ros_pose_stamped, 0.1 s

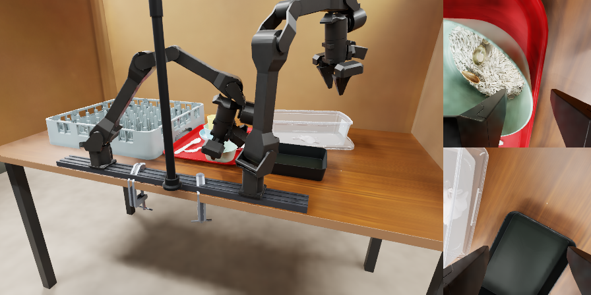R 266 -427 265, 20 -14 -97, -88 -46 -12, 63. L 151 -85 48, 21 29 -93, -97 -4 -23, 36. Camera -638 -388 404, 88 31 -37, 34 -94 0
right_pose: {position: {x: 0.2657, y: -0.4269, z: 0.2646}, orientation: {x: 0.844, y: -0.522, z: 0.123, w: 0.005}}
right_gripper: {position: 0.0628}
left_pose: {position: {x: 0.1509, y: -0.0847, z: 0.0483}, orientation: {x: -0.722, y: 0.668, z: 0.024, w: 0.181}}
left_gripper: {position: 0.0362}

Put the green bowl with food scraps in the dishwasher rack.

right_pose: {position: {x: 0.2657, y: -0.4268, z: 0.2645}, orientation: {x: 0.844, y: -0.522, z: 0.124, w: 0.005}}
right_gripper: {position: 0.0639}
left_pose: {position: {x: 0.1522, y: -0.0834, z: 0.0430}, orientation: {x: -0.722, y: 0.668, z: 0.024, w: 0.181}}
left_gripper: {position: 0.0000}
